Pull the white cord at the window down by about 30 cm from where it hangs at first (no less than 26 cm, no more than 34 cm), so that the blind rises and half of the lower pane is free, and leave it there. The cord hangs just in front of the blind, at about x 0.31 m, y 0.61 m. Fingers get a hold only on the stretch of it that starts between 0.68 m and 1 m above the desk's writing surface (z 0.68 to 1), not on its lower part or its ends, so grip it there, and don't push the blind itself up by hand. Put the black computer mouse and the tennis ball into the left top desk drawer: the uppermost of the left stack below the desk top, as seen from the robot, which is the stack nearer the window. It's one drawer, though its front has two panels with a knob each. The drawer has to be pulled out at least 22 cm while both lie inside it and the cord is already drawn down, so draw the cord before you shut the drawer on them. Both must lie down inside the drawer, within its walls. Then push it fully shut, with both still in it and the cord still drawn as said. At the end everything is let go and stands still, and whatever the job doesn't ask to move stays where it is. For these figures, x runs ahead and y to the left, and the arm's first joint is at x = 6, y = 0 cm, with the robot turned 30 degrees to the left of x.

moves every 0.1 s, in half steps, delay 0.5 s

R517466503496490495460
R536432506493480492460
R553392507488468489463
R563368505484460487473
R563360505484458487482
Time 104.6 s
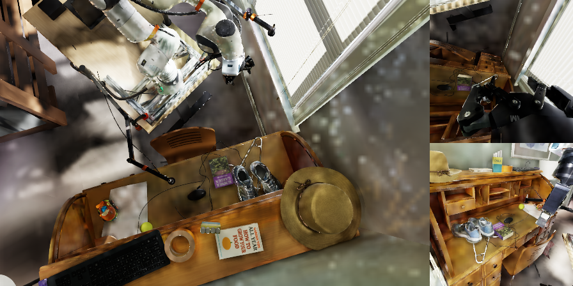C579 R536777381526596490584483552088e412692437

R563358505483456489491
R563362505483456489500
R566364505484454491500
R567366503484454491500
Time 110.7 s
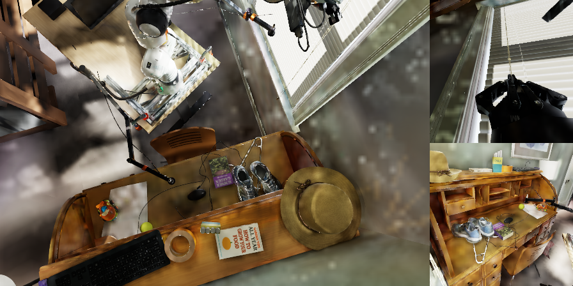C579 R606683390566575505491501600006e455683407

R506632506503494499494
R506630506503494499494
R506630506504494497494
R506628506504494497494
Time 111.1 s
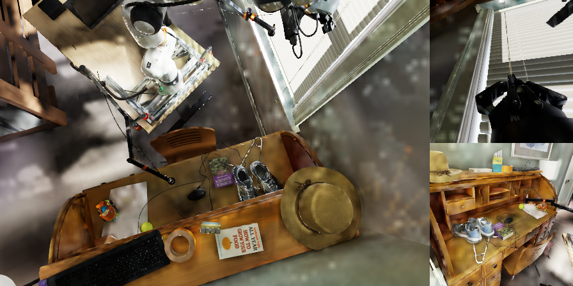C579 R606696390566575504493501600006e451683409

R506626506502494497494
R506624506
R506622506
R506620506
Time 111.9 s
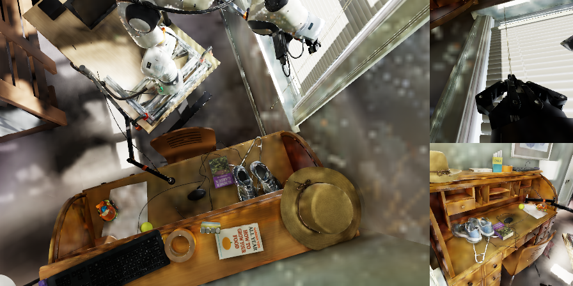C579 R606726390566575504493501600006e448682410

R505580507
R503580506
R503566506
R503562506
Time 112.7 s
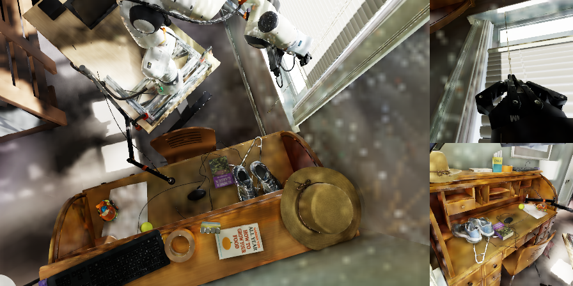C579 R606747390567574505492501600006e450683410

R503548506
R503546506
R503546506
R503540506
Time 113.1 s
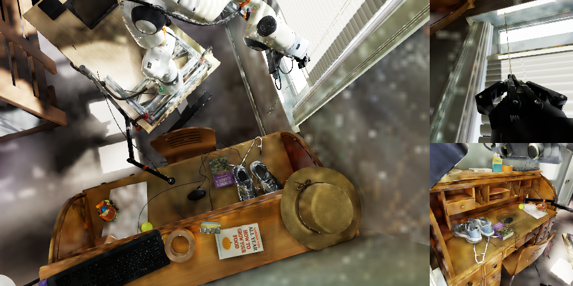C579 R606751390567574505492501600006e452683409

R503534506
R503528506
R503526506
R503526506
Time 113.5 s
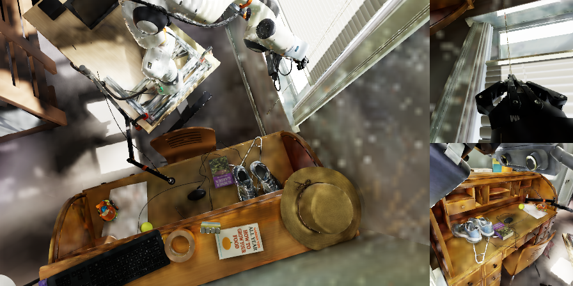C579 R606754390567574505492501600006e453683409

R503526506
R503526506
R503526506
R503526506502496501534
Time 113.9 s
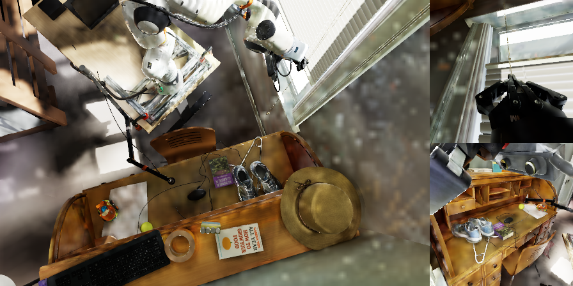C579 R606755390567574505492501600006e453683409

R503526506502496501534
R503524506502496501532
R501516498502498501523
R469510483501506507514
R440510471502512513505
R424510467502516517500
R403524460503520523515
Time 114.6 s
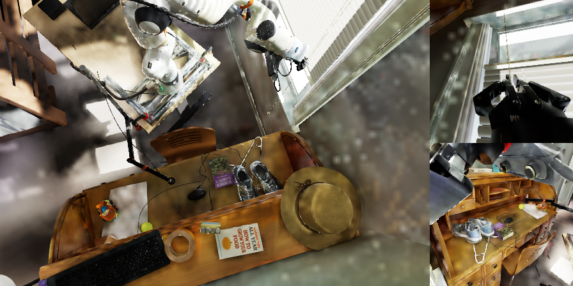C579 R607758391566574506491500600025e454683409

R393534459504524525515
R389542457503526527512
R396554456502526529500
R403566456504528530500
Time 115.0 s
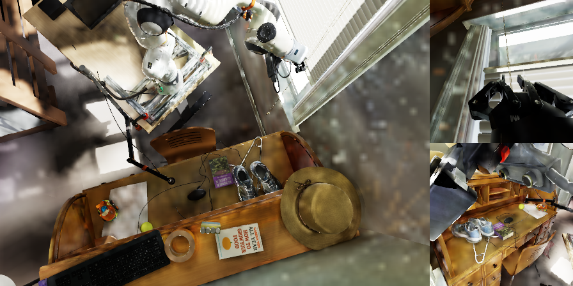C579 R606760390565575505493499600040e455683409

R414570457503528527500
R422576455503528527500
R429578454502528529500
R436580455502526529500
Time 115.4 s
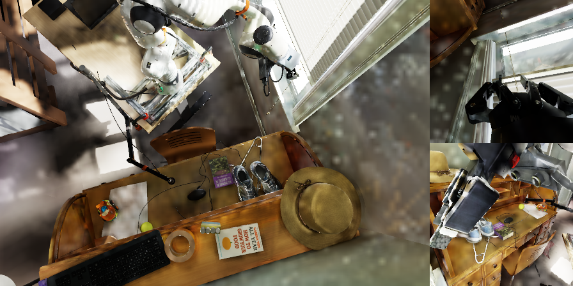C579 R597765384558581501504496600055e451683409

R441582454502528529500
R444586453504528530500
R446584454503528527500
R447584455503528527500
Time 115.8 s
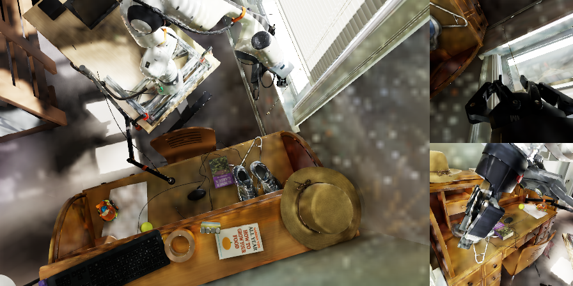C579 R588776378549587497516494599055e450683409

R447582455502528529500
R448580457502528529500
R449580456501528528500
R453580453497528526500
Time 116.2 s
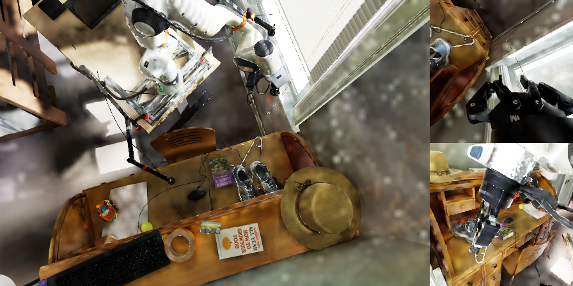C579 R582789371537593494529495595055e455684406

R455578454495528525500
R456578452488528521500
R455580450481530517500
R455578450477530512500
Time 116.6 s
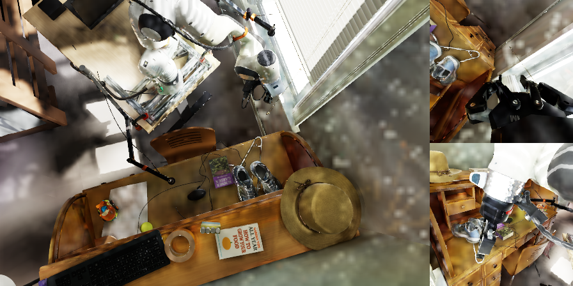C579 R577801367527596493540496592055e460685403

R459580454476530510500
R459582459476528507500
R459580463474528506500
R459580463474528506500
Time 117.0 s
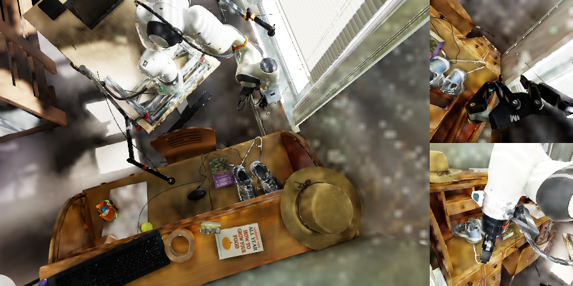C579 R571815361515598487551503586055e468688398

R460580462474528506500
R463578459473526503500
R467578456472526505500
R469580453470528504500
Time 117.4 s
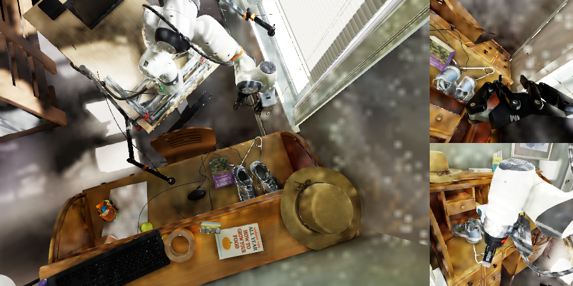C579 R566828356508597475561515577055e475691394

R470576451470528504500
R467576448469528506500
R467576445467528507500
R469572444467526507500
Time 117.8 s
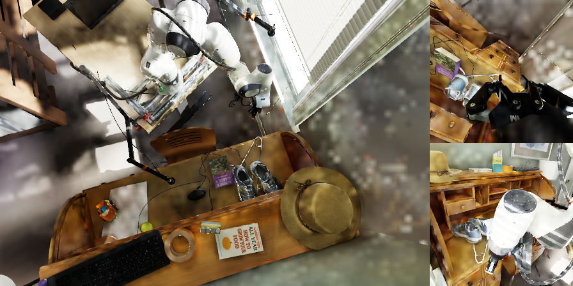C579 R561840354502594466568524569055e482695393

R469572444467526507500
R472570443467524507500
R474562444467522507500
R481544448470518504500
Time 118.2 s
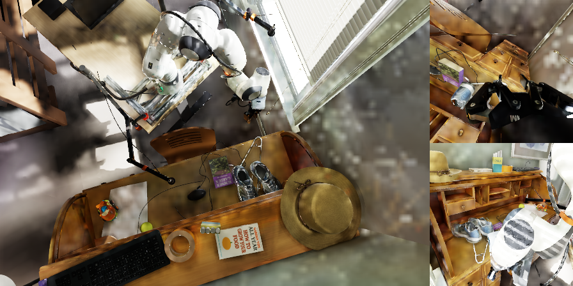C579 R556855350493589456576533555055e494704394

R486532451473514503500
R488520452474512502500
R489514455477512501500
R489508457478510502500
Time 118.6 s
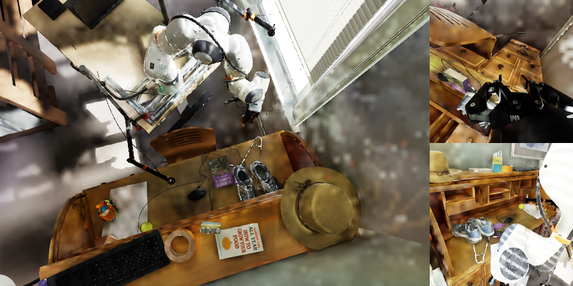C579 R552867347485585449580541544055e502712395

R490502460479508500500
R489498462481508501500
R491496463481506501500
R490496465481506501500
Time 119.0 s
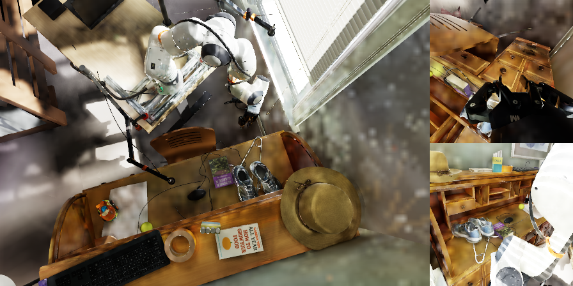C579 R549876344479580444582546534055e509721396

R490496465483506502500
R491490467484506500500
R492484468486506501500
R494480469487504499500
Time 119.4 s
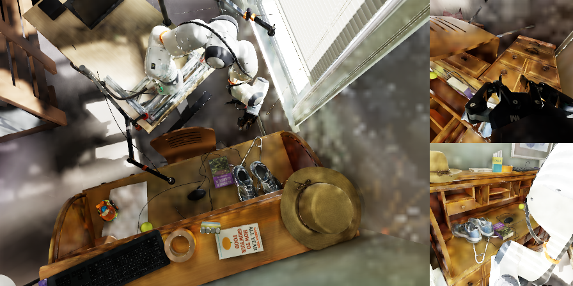C579 R548879343476578442583547530055e511725397

R495476472487504499500
R494476474488504500500
R492476473488504500500
R494478478491502500500
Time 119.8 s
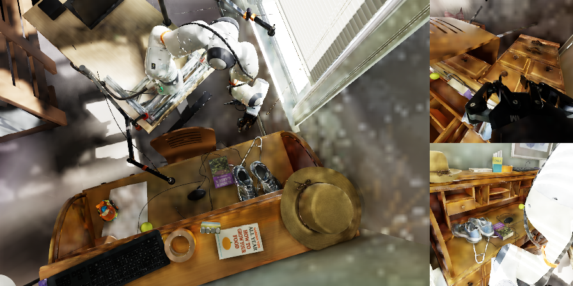C579 R547882342475576440583549527055e513728397

R496484486494500499500
R499488493
R499490497
R499492502
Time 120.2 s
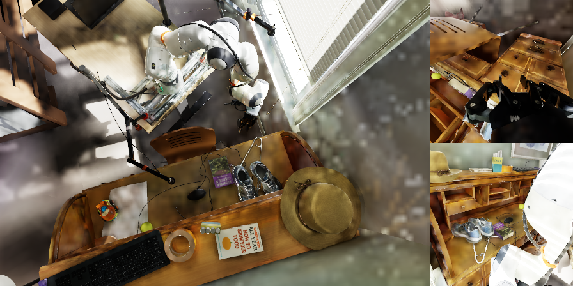C579 R547882341474575439583549525055e513728397

R499494502
R496494503
R494496503
R494498503
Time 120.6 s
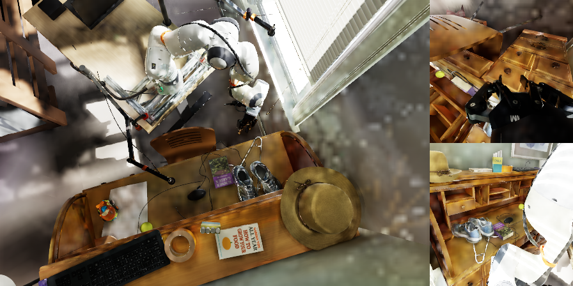C579 R547880338474573437584550523055e513728398

R494500503
hold
hold
hold
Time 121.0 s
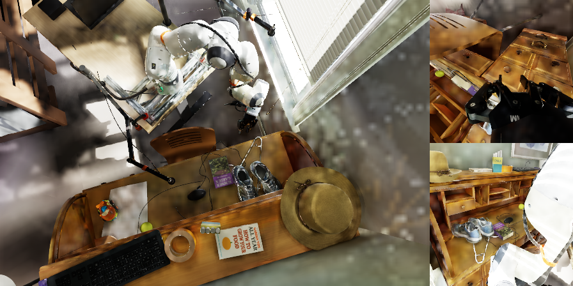C579 R547879338474573436584550523055e513728398

hold
hold
hold
hold
